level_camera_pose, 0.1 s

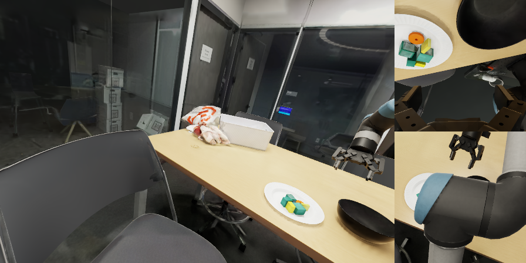R 660 249 538, -52 69 -50, 62 -10 -78, 85. Camera 442, 6 33 94, 98 -18 0
R665562384448569450562490422085

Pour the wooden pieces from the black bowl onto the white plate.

R665560385447570452560492421085
